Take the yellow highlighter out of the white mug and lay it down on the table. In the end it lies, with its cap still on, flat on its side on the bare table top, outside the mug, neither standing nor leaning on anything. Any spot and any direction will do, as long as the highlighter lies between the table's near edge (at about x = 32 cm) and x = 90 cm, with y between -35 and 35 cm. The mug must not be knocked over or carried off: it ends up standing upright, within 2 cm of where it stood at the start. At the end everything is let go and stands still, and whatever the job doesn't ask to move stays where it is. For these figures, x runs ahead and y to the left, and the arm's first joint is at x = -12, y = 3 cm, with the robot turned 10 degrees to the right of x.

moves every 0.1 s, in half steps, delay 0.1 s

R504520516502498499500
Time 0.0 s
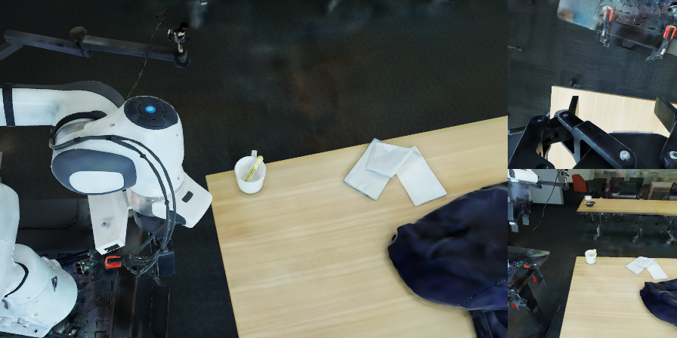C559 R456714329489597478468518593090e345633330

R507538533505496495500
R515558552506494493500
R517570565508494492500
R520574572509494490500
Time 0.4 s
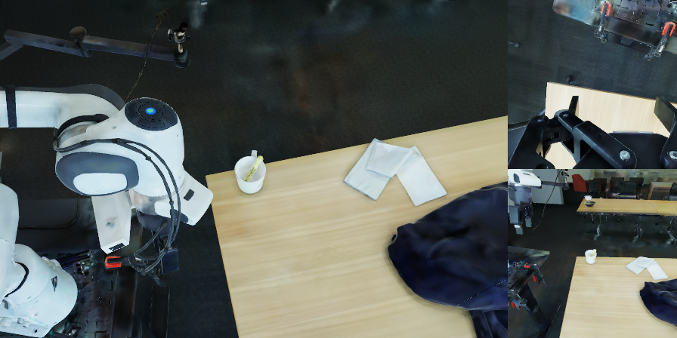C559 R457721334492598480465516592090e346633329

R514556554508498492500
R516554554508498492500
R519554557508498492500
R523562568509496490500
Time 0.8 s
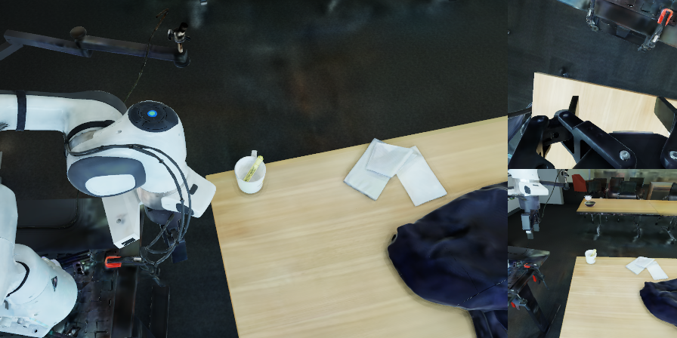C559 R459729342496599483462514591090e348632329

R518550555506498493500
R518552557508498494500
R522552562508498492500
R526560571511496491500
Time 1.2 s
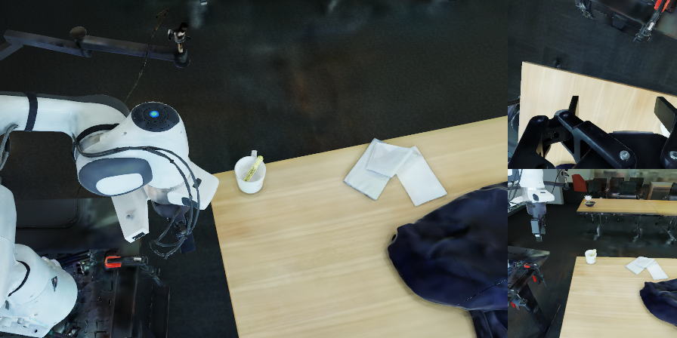C559 R462737350500599486459513590090e353630330

R519548557508498494500
R521550560508498494500
R526552565508498494500
R529558574510498492500
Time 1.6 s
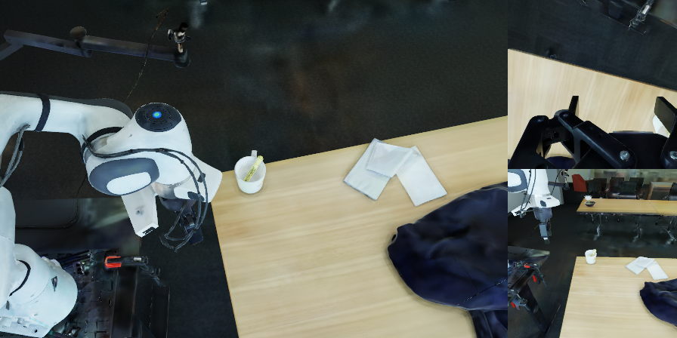C559 R465744358504599490456511589090e359629331

R521546558508498494500
R523548560508498494500
R527550566510498492500
R531556577510498492500
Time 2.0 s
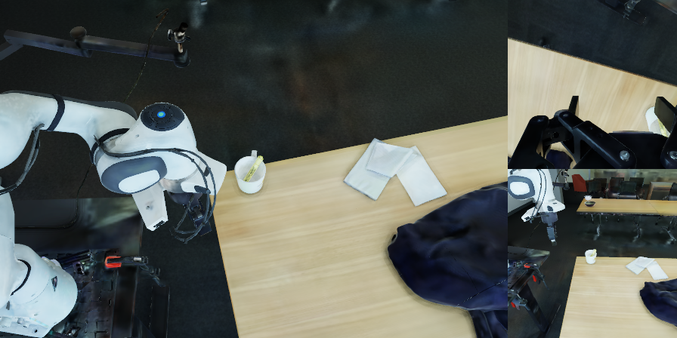C559 R468751367508599493453510588090e367628333

R523546560510498494500
R524546563509498496500
R531546569510498494500
R536550580510498492500
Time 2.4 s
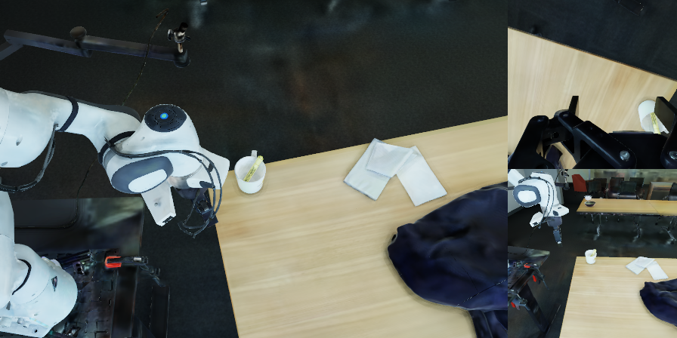C559 R470759375511599497451508587090e375628336

R531540567508498494500
R533542567507498496500
R539544569508496494500
R545550579508496492500
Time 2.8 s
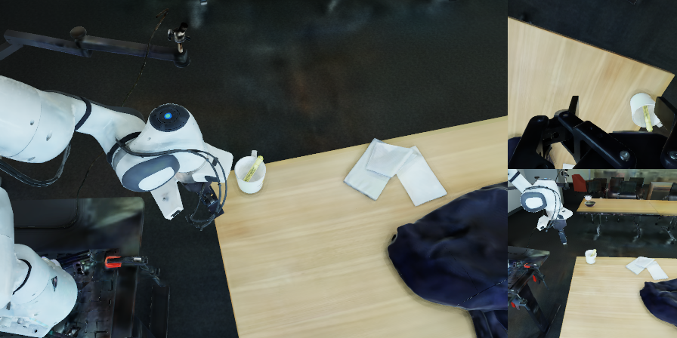C559 R473765384514599502449505586090e385628339

R537540562506496493500
R538544566506496493500
R542544572508496492500
R546550581508494492500
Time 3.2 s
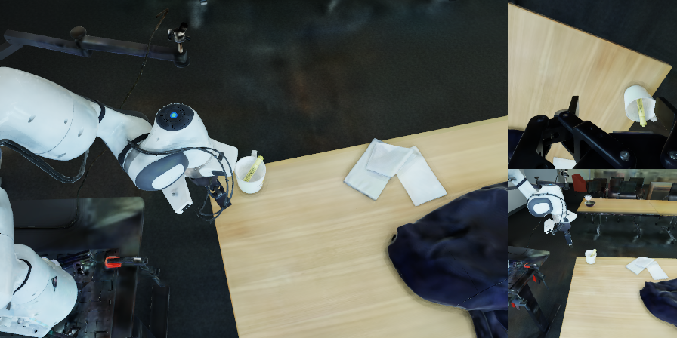C559 R478771393517598505446505584090e395631343

R536540566508496494500
R540544567508496494500
R543544570508496492500
R549548580509496490500
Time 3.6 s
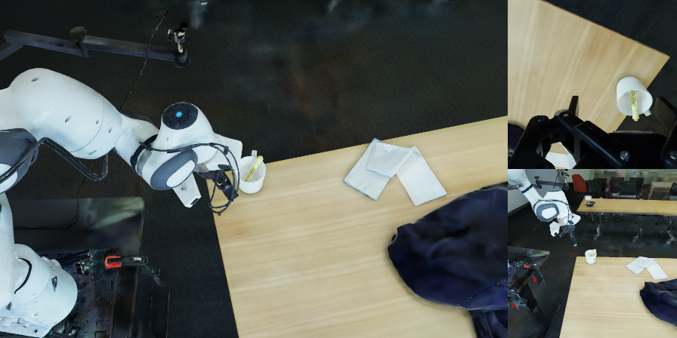C559 R481777402520598510443503582090e404635347

R541540563508496494500
R540544565508496494500
R545544569508496492500
R551548578509494490500
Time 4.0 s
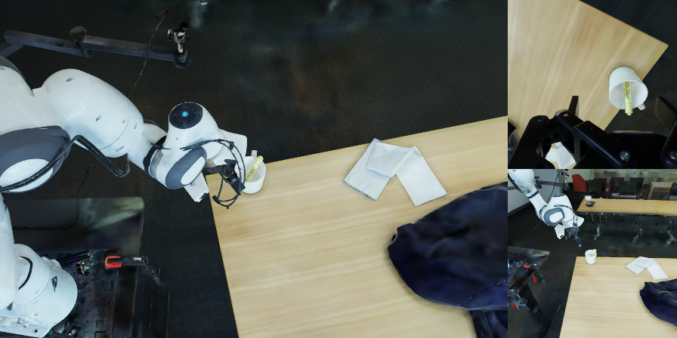C559 R485783411522596514441502581090e412640352

R541540563507496491500
R542542566507496491500
R545544570508496492500
R551548578509494490500
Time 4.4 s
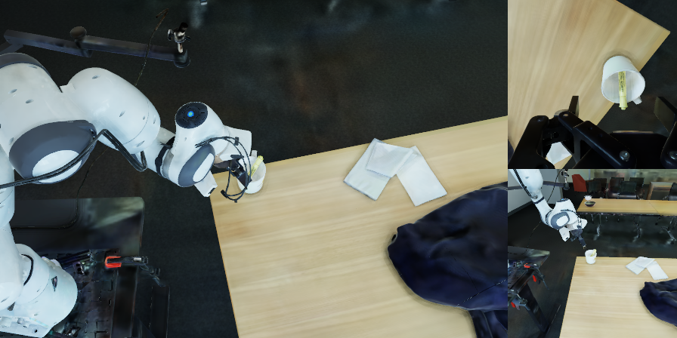C559 R489789421525595518439501579090e418646359

R543540562508496492500
R545544564508494492500
R544544566508494492500
R546542567507494489500
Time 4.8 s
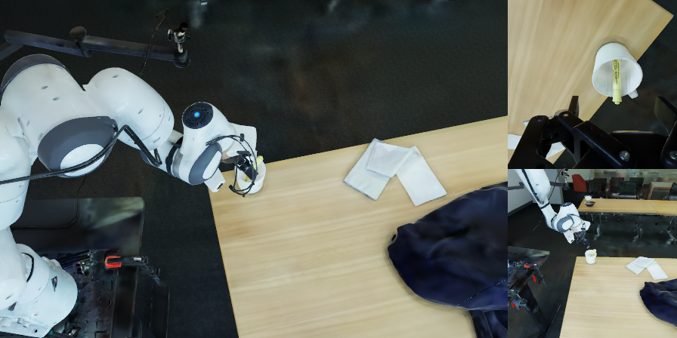C559 R493795429527594522436500577090e423653365

R543540564507496491500
R533528546506498493500
R529524539506498493500
R528520533506498493500
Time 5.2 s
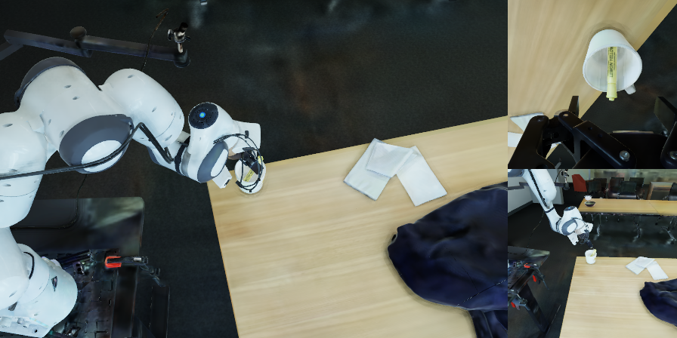C559 R496800436528593525434500575090e426659370

R527518530506498493500
R525516530506498493500
R522514527504498495500
R521512522504498495500
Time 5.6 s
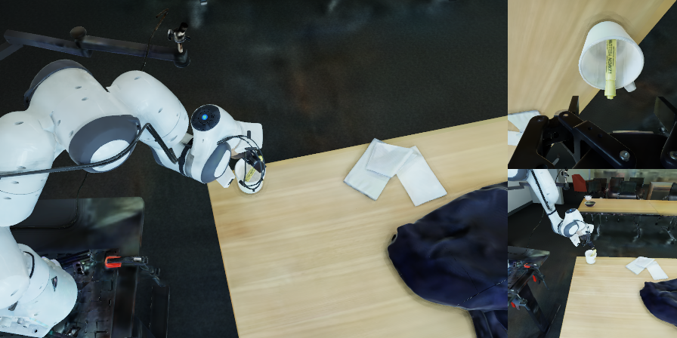C559 R498803439530592527433500575090e428663372

R519512522
R519512520
R519512520
R516508517
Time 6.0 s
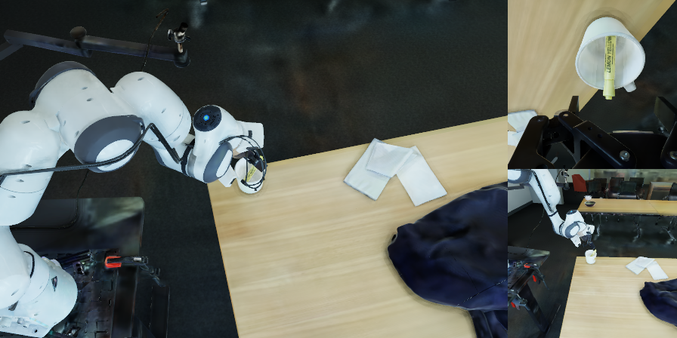C559 R499805441530592527433500574090e429665374

R515502513
R514500510
R512498508
R512496508
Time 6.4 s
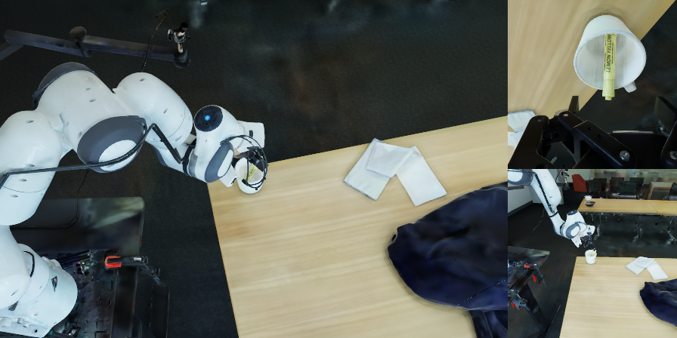C559 R499806442530591527433500574090e429666374

R512498508
R511498507
R507500506
R503500503
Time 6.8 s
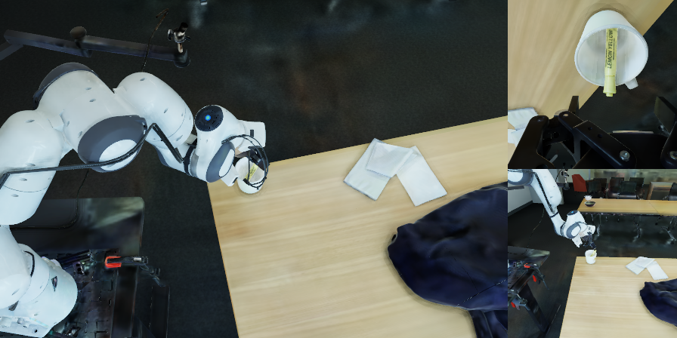C559 R501805443531591528433500574090e429666375

hold
hold
hold
hold
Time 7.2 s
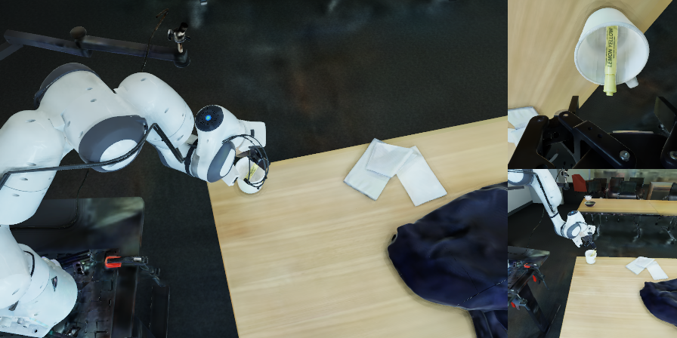C559 R501806443531591528433500574090e429667375

R502506501500502500500
R504510501500504500500
R507520504500508500500
R511528507500510500500
R512532510500510500500
R513534512500510500500
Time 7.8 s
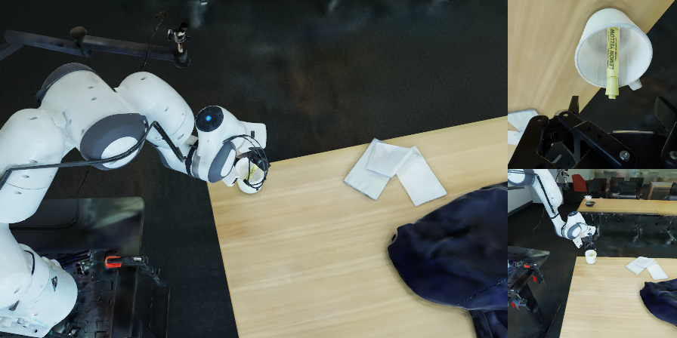C559 R502808443532591527435501576090e429669377

R513530512502508501500
R514526510502506501500
R512520508
R511516505
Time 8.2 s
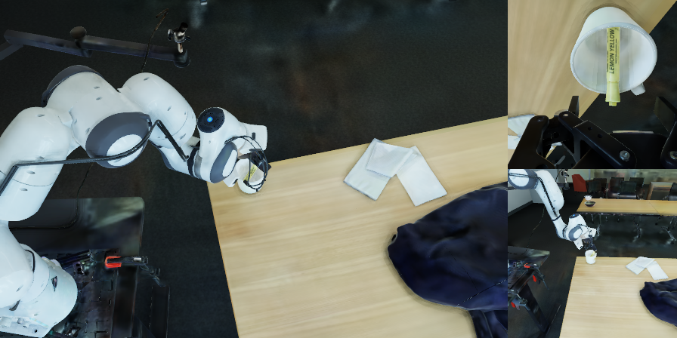C559 R503812444533591526437501578090e430673380

R509510505
R506508502
R504504501502504501460
R504502501502504501460
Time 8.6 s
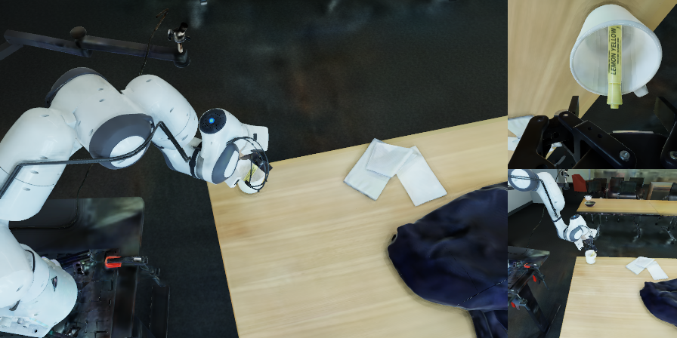C559 R504814445533591526437501578088e430674380

R504502501500504500460
R502502499500504500460
R502502501500502500460
R500502500500500500460
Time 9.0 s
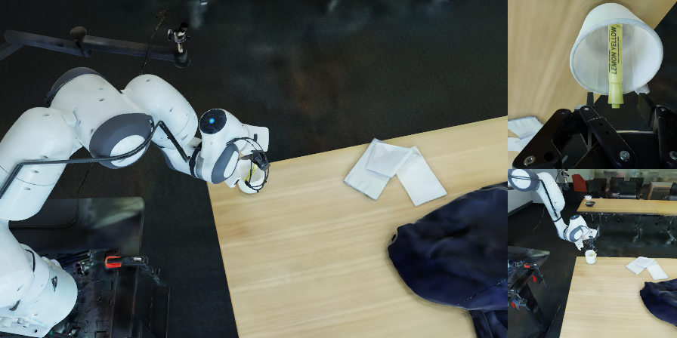C559 R504814445533591526439500579047e430675381

R501500498500498500460
R501500498500498500464
R501500498500498500474
R501500498500498500483
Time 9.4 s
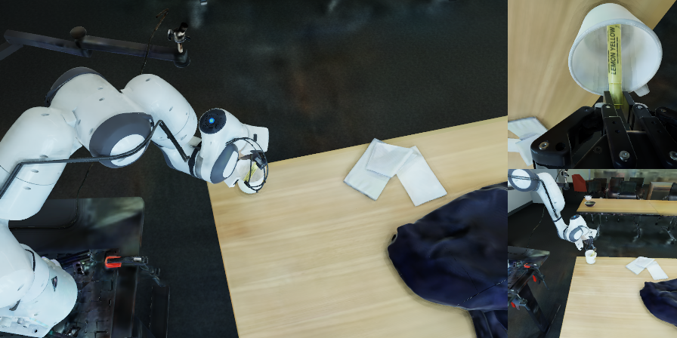C559 R504814445533591526439500579018e430675381

R501500498500498500483
R500500500500498500483
hold
hold
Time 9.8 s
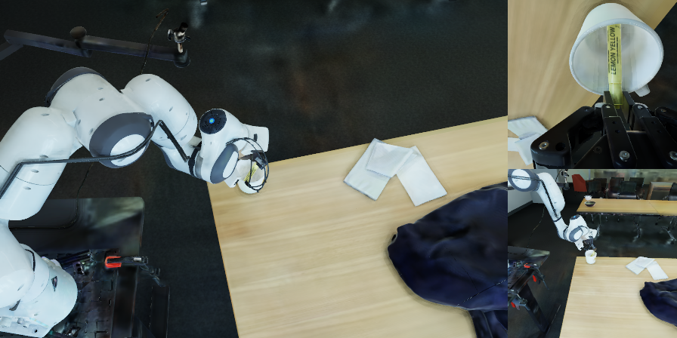C559 R504814445534591526438500579018e430675381

hold
hold
R499484502
R501470504
R502440509500492500490
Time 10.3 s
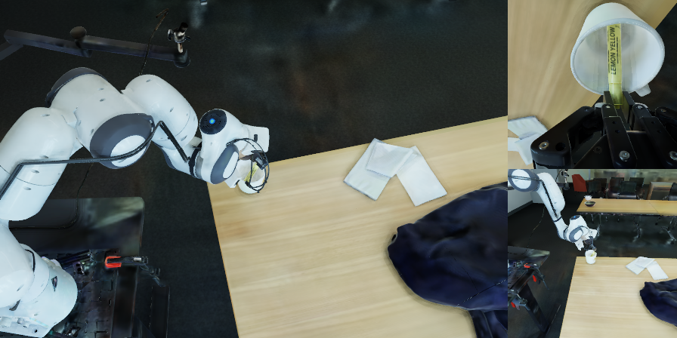C559 R505814445533590526438500579018e431674379

R502410515498486501490
R501384519498474501490
R497368518493464502490
R495376511493462502490
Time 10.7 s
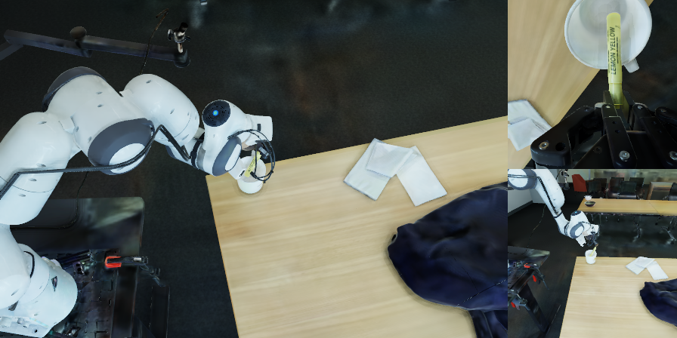C559 R506801451531589532430498572018e432669373

R493392504492464500490
R487434494492476500490
R480470488489486501490
R475496485489492501490
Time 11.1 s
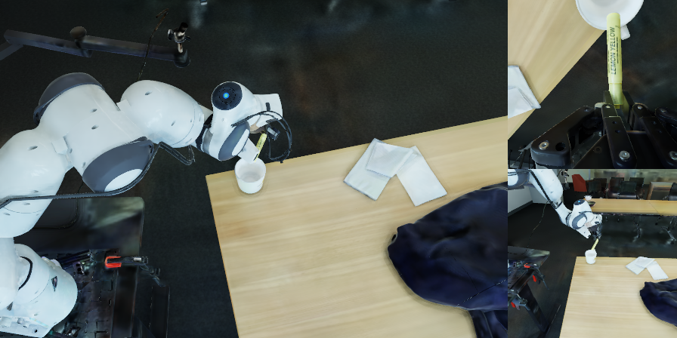C559 R509787454527589537422498562018e434663363

R475504487491494504490
R478502483491496502490
R481502485491496502490
R486498484493498502490
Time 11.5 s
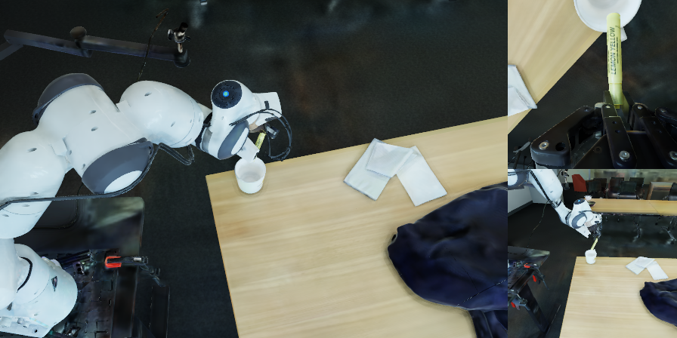C559 R507788453526590536420499560018e434662362

R491496487
R494494490
R497496495
hold
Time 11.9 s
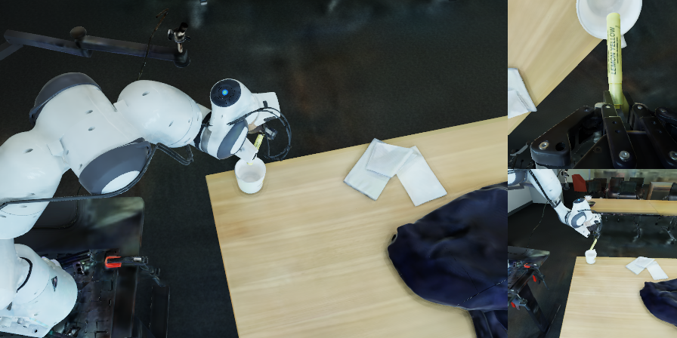C559 R506787451525591534420500559018e433661361

hold
hold
hold
hold
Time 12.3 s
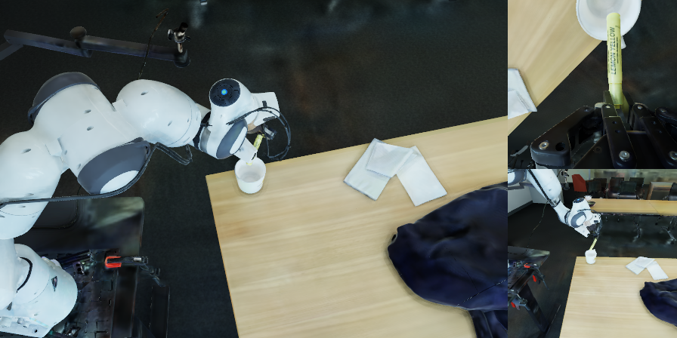C559 R505787451525591534420500560018e433661361

hold
hold
hold
hold
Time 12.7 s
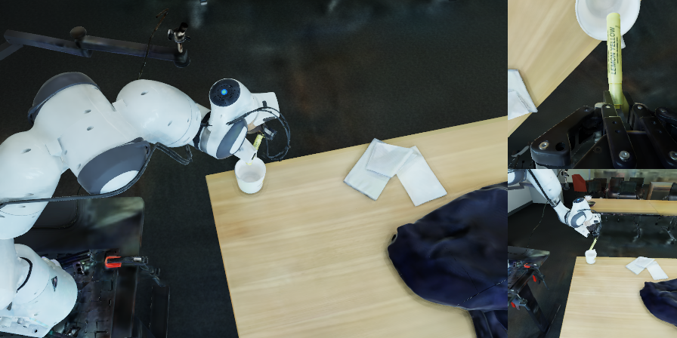C559 R505787451525591534420500560018e433660360

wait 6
R508500477493498502490
R513500452488496505490
R521500425481494509490
R525496409478490511490
R527494402476486510490
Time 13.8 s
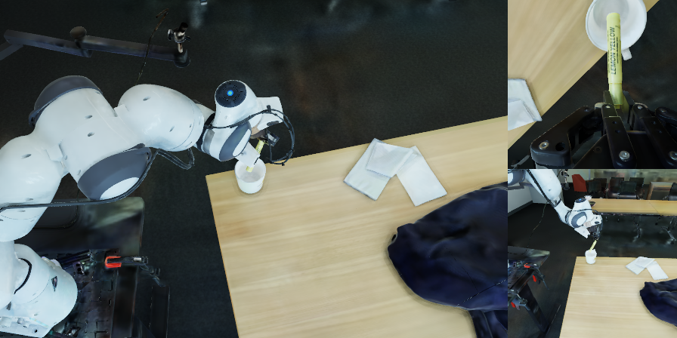C559 R507789443520594527420500560018e434660357

R517492430483488508490
R512496433483488510490
R509500430480488511490
R510504420478486513490
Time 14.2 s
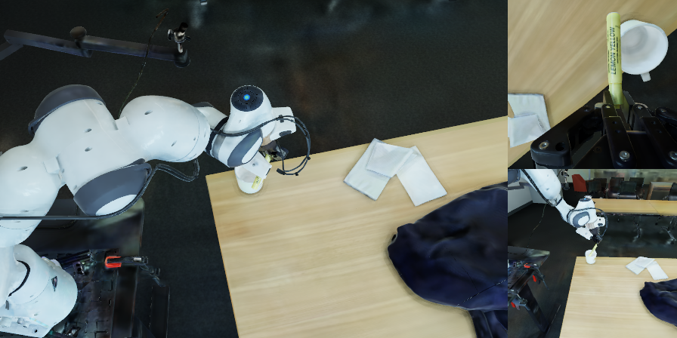C559 R511789430515597517418503557018e436659351

R509500438485488510490
R511504437485488510490
R510510432482488514490
R513516423479488515490
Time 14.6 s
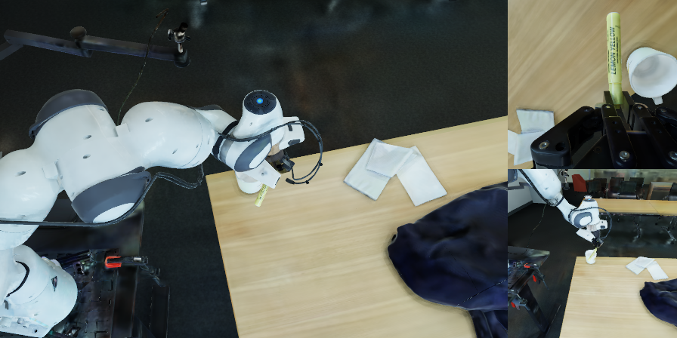C559 R513791418510599508416504554018e436659349

R512512443487490511490
R514522444487490511490
R515534440484488514490
R517544430481486516490
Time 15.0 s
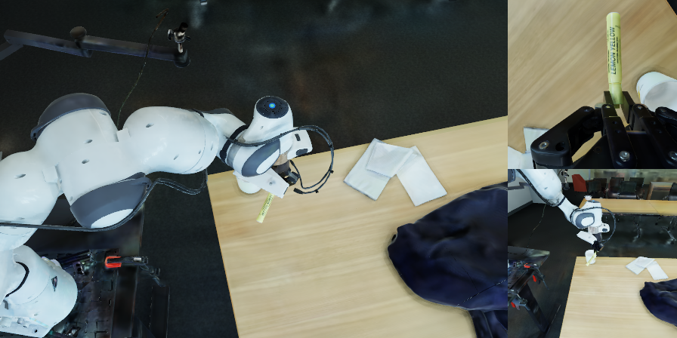C559 R514793407504600498414505551018e437660347

R518538449486488513490
R520548451484488512490
R520556450482486512490
R522564444480486513490
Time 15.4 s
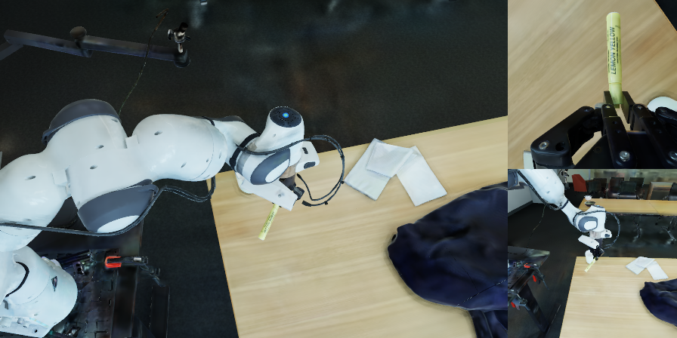C559 R516799397498599489413504548018e440664347

R519554462485488510490
R519562468483486510490
R519568470480486511490
R520580466477484514490
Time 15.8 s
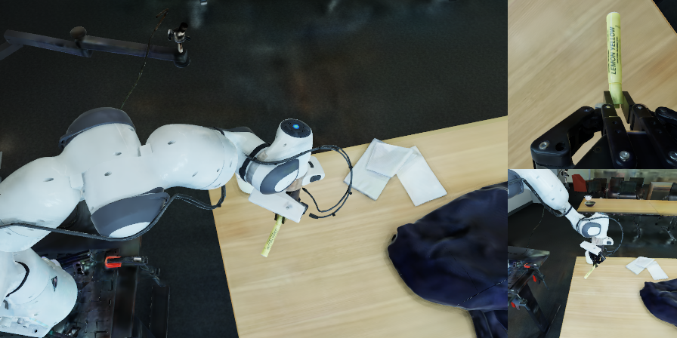C559 R518807389494598480411503545018e444670348

R518566478484486512490
R519574484484488512490
R518578486482486512490
R516582486480486511490
